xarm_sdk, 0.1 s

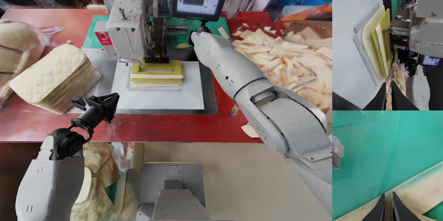R 887 -124 20, 75 -14 -64, -21 -98 -2, 9. L 468 250 110, 86 -40 -31, 30 -8 95, 7. Camera 261 54 516, 35 0 -94, 1 -100 0
right.set_servo_cartesian([886.6, -123.6, 19.8, -178.1, -49.9, -13.3])
right.set_gripper_position(87)
left.set_servo_cartesian([467.6, 250.0, 110.5, 108.1, 3.0, 65.8])
left.set_gripper_position(62)

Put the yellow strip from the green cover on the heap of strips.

right.set_servo_cartesian([895.0, -103.2, 34.7, -176.4, -51.5, -14.0])
right.set_gripper_position(86)
left.set_servo_cartesian([467.6, 249.9, 110.3, 108.1, 3.0, 65.8])
left.set_gripper_position(57)
